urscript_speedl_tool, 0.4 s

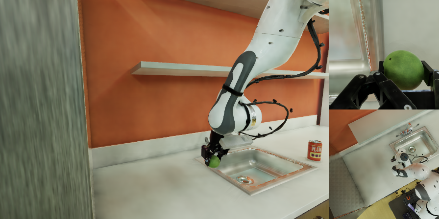R 211 334 711, -10 96 25, -92 1 -40, 54. Camera 396, 0 12 99, 100 2 0

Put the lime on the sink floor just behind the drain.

speedl(in_tool([-0.044, -0.139, 0.014, 0.00, 0.00, 0.00]), a=5)
rq_move(212)
